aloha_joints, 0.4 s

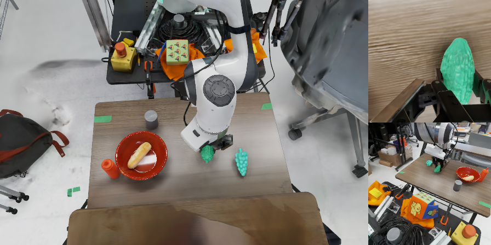R joints 4 42 4 -107 -7 150 17, 621 88 23, 0 0 -100, 9 100 0, 39. Camera 949 9 862, -45 0 -89, 1 100 0
[0.065, 0.737, 0.067, -1.873, -0.116, 2.612, 0.305, 0.44]

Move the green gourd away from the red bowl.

[0.066, 0.738, 0.067, -1.873, -0.116, 2.614, 0.305, 0.73]
